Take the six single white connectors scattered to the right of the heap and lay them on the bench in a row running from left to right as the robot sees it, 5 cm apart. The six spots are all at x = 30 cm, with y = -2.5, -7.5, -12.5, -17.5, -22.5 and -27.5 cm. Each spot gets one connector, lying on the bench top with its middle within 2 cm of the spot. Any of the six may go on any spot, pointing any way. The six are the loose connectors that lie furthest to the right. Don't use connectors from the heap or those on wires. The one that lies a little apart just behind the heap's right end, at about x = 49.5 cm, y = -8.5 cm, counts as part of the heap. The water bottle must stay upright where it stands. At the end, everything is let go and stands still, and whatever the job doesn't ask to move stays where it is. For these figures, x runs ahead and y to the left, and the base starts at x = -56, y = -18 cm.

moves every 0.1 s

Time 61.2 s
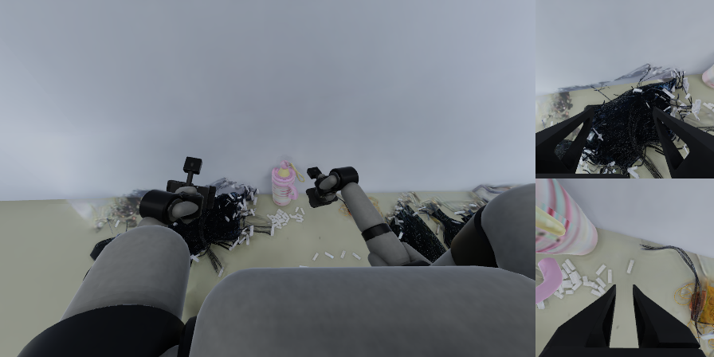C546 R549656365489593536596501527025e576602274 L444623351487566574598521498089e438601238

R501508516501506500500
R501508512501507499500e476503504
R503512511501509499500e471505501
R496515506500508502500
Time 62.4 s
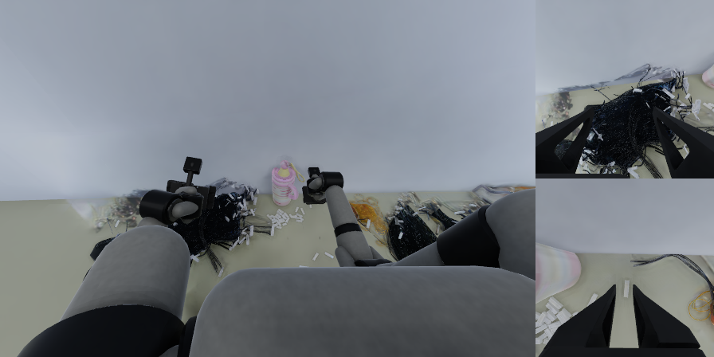C546 R549664375498590543600501504025e557604277 L444623351487566574598521498089e438601238

R502507496
R502506496e494500498
R501504497e494500498
R498503497
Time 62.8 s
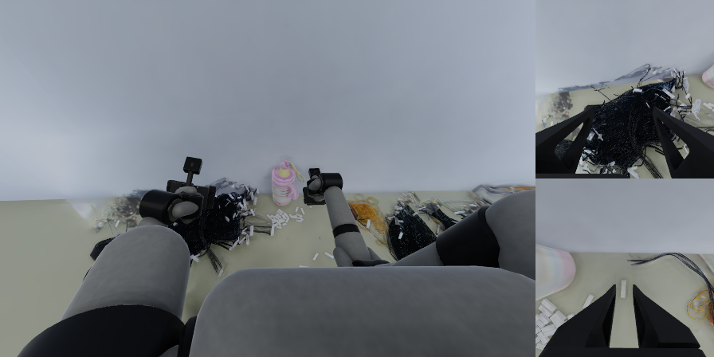C546 R550665374499591542600499504025e556604277 L444623351487566574598521498089e438601238

R498503497
R498503497
R499502498
R499502498
R499501498
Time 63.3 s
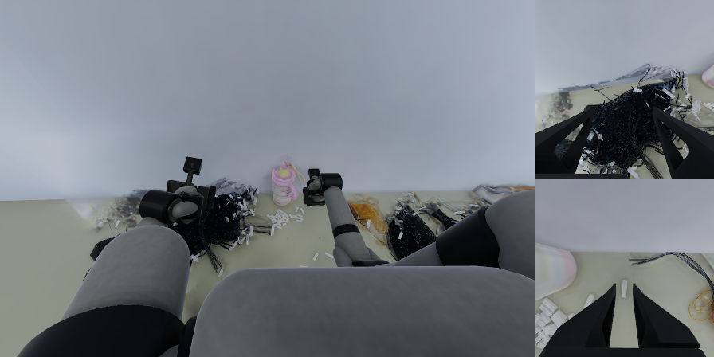C546 R550666374499591542600499504025e556605277 L444623351487566574598521498089e438601238

hold
hold
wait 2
R500503499
R499506499
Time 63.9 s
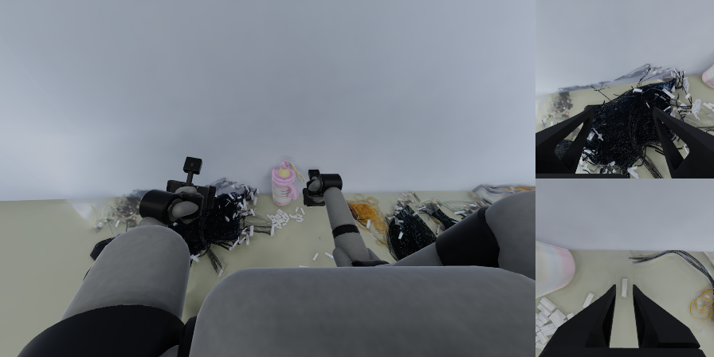C546 R550667373499591541600499504025e556605277 L444623351487566574598521498089e438601238

R499507499
R499506499
R500504500
R500504501
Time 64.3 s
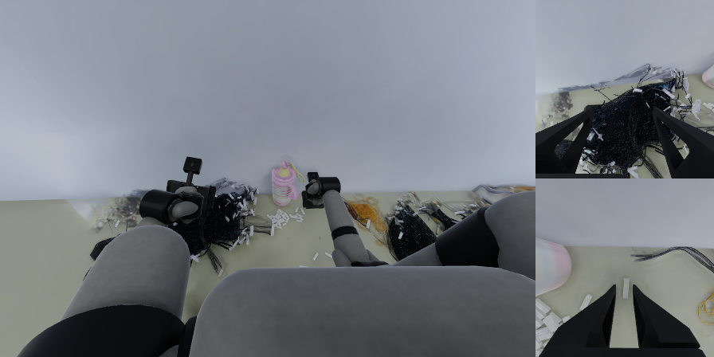C546 R549670373499591541600499504025e555605276 L444623351487566574598521498089e438601238

R501503501e492500499
R501501501e492500499
R500500501
hold
